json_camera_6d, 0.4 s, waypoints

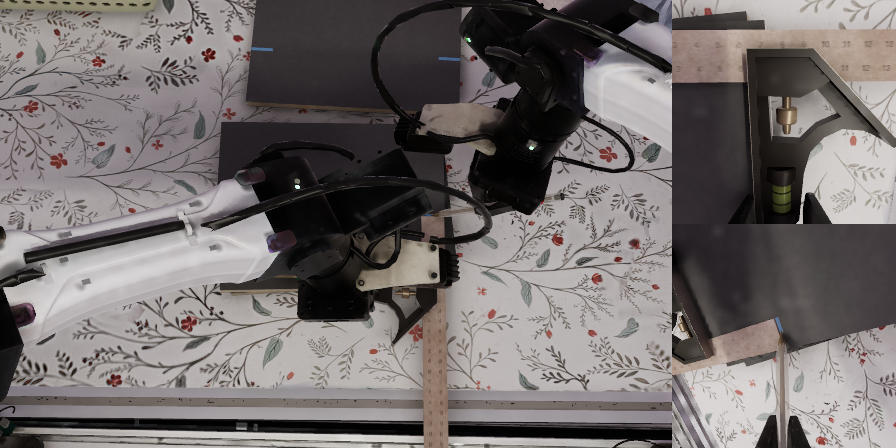R 147 -23 834, -23 51 83, 33 -76 56, 7. L 17 62 845, 22 30 93, -3 95 -30, 26. Camera 875, -1 -30 -95
{"right": {"position": [0.147, -0.023, 0.834], "rotation": [-0.916, -0.400, -0.001, 0.331, -0.759, 0.560], "gripper": 0.007}, "left": {"position": [0.017, 0.062, 0.845], "rotation": [0.975, -0.037, -0.217, -0.030, 0.954, -0.299], "gripper": 0.026}}

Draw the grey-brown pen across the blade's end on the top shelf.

{"right": {"position": [0.156, -0.023, 0.832], "rotation": [-0.924, -0.380, 0.032, 0.337, -0.772, 0.539], "gripper": 0.000}, "left": {"position": [0.017, 0.062, 0.845], "rotation": [0.975, -0.037, -0.217, -0.030, 0.954, -0.299], "gripper": 0.000}}
